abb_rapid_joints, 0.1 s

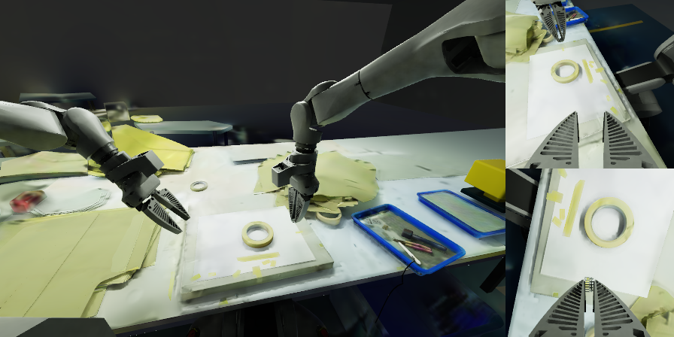R joints 37 -20 -141 -87 47 -14 57, 285 -123 103, 0 1 -100, 91 42 0, 14. L joints -47 63 157 -90 -56 -13 -65, 201 224 156, -7 -61 -79, -99 12 0, 45. Base. Camera -243 23 553, 89 -1 -46, -1 -100 0
T_ROB_R: MoveAbsJ [37.0,-20.2,-141.0,-87.1,47.0,-14.5,56.9], vmax, fine, tool0;
T_ROB_R: g_MoveTo 13.8;
T_ROB_L: MoveAbsJ [-47.0,63.0,156.7,-90.1,-56.0,-12.8,-65.3], vmax, fine, tool0;
T_ROB_L: g_MoveTo 45.0;
Set_base [0.0,0.0,0.0];

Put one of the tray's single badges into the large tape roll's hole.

T_ROB_R: MoveAbsJ [35.7,-17.7,-138.3,-86.3,48.0,-17.3,57.0], vmax, fine, tool0;
T_ROB_R: g_MoveTo 11.9;
T_ROB_L: g_MoveTo 45.6;
